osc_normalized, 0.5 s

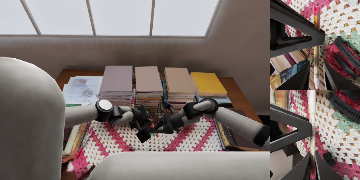R 348 -33 116, -4 77 -64, 17 -62 -76, 7. L 391 -10 123, 19 -68 -71, -20 68 -71, 21. Base. Camera 61 61 672, 69 0 -72, 0 -100 0

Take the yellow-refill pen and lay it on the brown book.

[-0.010, -0.259, 0.107, -0.059, -0.010, -0.019, 1.00, -0.060, 0.249, 0.126, 0.081, 0.009, -0.039, 0.50, 0.000, 0.000, 0.000]
